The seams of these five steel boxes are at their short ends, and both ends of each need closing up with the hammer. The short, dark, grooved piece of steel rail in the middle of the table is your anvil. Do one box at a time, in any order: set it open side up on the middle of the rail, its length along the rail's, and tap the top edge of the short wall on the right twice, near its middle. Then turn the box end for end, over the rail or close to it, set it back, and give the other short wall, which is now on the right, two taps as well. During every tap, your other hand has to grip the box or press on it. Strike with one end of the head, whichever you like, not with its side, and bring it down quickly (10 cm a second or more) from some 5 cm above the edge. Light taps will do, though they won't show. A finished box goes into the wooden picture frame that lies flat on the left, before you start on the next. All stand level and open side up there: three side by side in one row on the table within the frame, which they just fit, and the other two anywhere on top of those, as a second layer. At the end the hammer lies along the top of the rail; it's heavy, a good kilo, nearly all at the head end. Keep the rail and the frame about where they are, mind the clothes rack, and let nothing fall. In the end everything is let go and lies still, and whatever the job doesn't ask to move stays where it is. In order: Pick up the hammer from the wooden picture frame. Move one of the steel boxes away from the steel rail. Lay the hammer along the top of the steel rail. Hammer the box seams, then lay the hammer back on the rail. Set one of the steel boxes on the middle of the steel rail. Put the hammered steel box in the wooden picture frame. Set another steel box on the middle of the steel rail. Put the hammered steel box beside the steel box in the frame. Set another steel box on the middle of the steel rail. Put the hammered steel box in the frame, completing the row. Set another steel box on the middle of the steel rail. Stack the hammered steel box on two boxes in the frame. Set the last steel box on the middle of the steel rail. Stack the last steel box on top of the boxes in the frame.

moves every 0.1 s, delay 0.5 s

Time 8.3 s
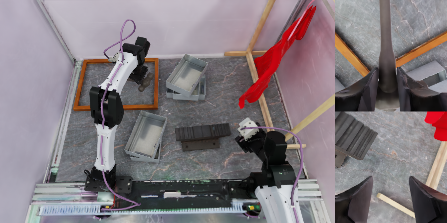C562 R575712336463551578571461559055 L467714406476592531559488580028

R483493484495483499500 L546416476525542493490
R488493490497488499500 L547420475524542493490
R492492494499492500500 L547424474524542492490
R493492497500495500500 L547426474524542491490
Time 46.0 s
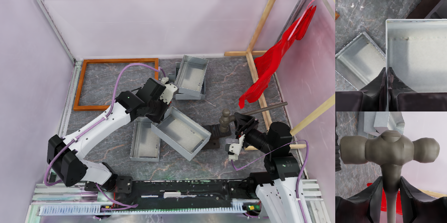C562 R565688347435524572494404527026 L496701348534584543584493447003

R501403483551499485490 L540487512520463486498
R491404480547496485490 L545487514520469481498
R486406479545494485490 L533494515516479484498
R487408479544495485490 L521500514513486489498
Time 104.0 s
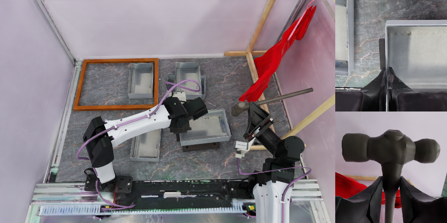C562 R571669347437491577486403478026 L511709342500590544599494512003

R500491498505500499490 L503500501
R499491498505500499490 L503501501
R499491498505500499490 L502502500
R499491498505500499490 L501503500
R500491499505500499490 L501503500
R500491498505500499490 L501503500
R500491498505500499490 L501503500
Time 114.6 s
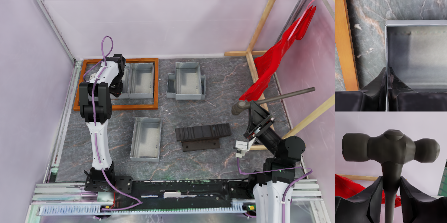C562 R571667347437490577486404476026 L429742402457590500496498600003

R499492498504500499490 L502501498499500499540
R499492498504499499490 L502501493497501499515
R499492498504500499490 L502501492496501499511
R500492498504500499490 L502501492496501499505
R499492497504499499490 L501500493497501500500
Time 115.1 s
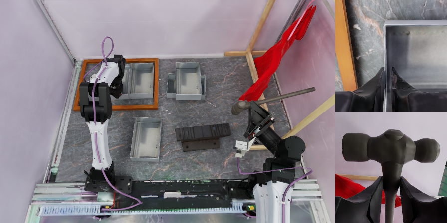C562 R571667347437490577486404476026 L429742404457590503495495600042

R499492498504500499490 L501500494497501500500
R499493498504499499490 L500500495
R499492498504499499490 L498490491495503501500
R499492498504500499490 L496481487492505503500
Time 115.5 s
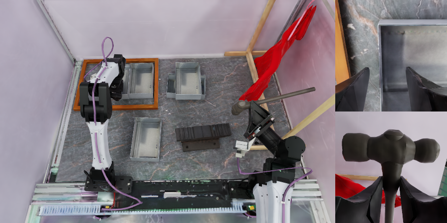C562 R571667347437490577486404476026 L429742404457590502495495600054

R498492497504499499490 L505459504499513504500
R498491497505499499490 L515437525507522506500
R499492498504499499490 L536437533512532506500
R499492498504499499490 L552442530512539507500
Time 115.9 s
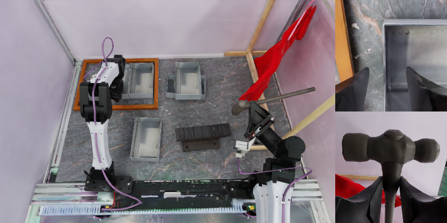C562 R571667347437490577486404476026 L429742402458591500495498600055

R498491497505499499490 L563453523511543507500
R499491497505500499490 L567459525512544506500
R499491497505500499490 L567461529514545506500
R499492498504500499490 L567461531515544505500
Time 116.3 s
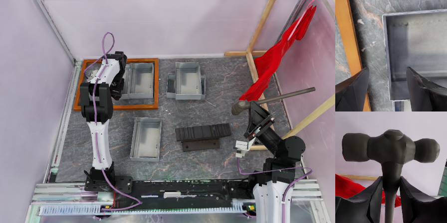C562 R571667347437490577486404476026 L437731405457590508515498599055

R499492498504500499490 L569458533517545504500
R499492498504500499490 L572455534519545503500
R499492498504500499490 L574455533520545502500
R499492498504500499490 L576455532520545502500
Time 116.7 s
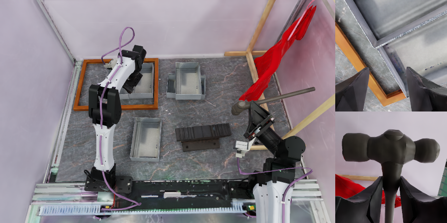C562 R571667347437490577486404476026 L457725406462589526552497585055

R499492498504500499490 L576457531521544501500
R500492498504500499490 L576459531521542501500
R500492499504500499490 L566471530520535501500
R500492498504500499490 L557480530518528501500
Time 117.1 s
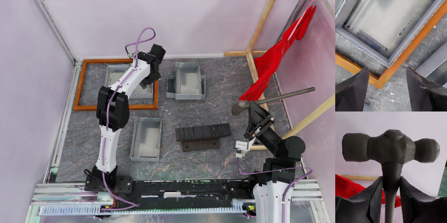C562 R571667347437490577486404476026 L478720410475585547584495554055

R499492498504500499490 L538499526514517500500
R499491497505500499490 L525511522510509500500
R499492498504500499490 L513514516506504499500
R500492499504500499490 L506514511503502500500
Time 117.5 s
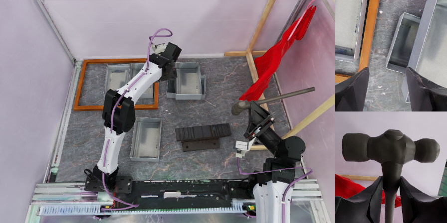C562 R571667347437490577486404476026 L499712414496578563599492515055

R500492498504500499490 L506509510503502499500
R500492498504500499490 L506505510504502499500
R499491497505500499490 L507503511505502498500
R499492498504500499490 L508501512505501498500
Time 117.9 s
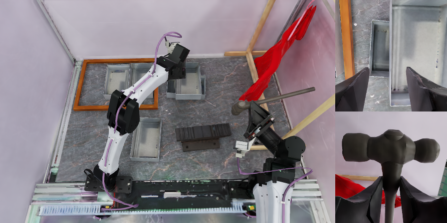C562 R571667347437490577486404476026 L506714416503574567600494501055

R499492498504500499490 L508497513506501497500
R500492498504500499490 L509495513506501497500
R500492498504500499490 L508496512505501497500
R500492498504500499490 L506497510504501498500
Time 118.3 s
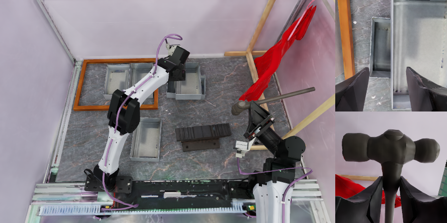C562 R571667347437490577486404476026 L506717415502575566600496501055

R499492498504500499490 L504498507503500498500
R499492498504500499490 L503497505
R499492498504500499490 L502495503
R500492498504500499490 L500496501
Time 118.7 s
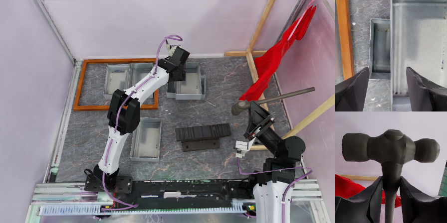C562 R571667347437490577486404476026 L507717417504574568600495500055

R500492498504500499490 L500497500
R500492498504500499490 L500498499
R499492498504500499490 L500498499
R499492498504500499490 L500497499
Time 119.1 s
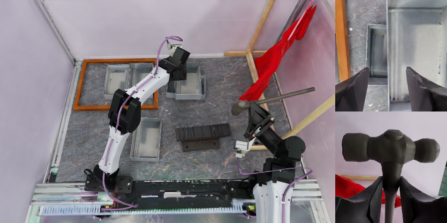C562 R571667347437490577486404476026 L508717419505572569600494499055

R499492498504500499490 L499498499
R500493499504500499490 L500498499
R500493499504500499490 L500498499
R500494499504500499490 L500498500
R499493498505500499490 L500498499
R499493498505500499490 L499498500
R500493498504500499490 L499498500
R500493499504500499490
R500494499504500499490 L499498499
R499493498504500498490 L500510500498500502500
R499492498505500498490 L500523500496500503500
R499493498505500498490 L500532499494500504500
R500493498504500498490 L500543499492500505500
R500493498505500498490 L499542498492500506500
R499493498505500498490 L498535497493500505500
R499493498504500498490 L498522497495500503500
R499493498505500498490 L499513497497500502500
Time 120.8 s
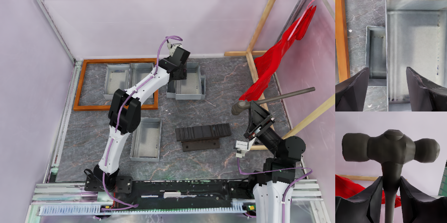C562 R571667347437490577486404476026 L508718419505572569600494499055

R500493498504500499490 L499510498
R499493498504500499490 L499510498
R499493498504500499490 L499510498
R499494498504500499490 L499510498
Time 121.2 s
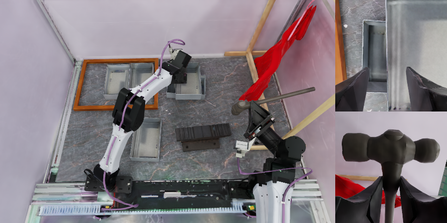C562 R571667347437490577486404476026 L508727419502576565600498500055

R500493499504500499490 L499511498
R500494499504500499490 L499510498
R500494499504500499490 L499507498
R499493498504500499490 L499503498
R499493498504500499490
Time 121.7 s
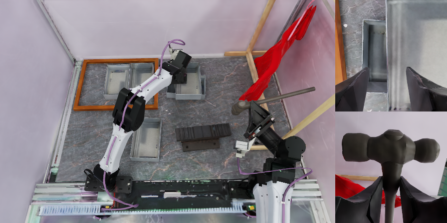C562 R571667347437490577486404475026 L508727419502576565600498500055

R500493498504500499490 L500498500
R500493499504500499490 L500498500
R500493499504500499490 L500498500
R499493498504500499490 L500498500
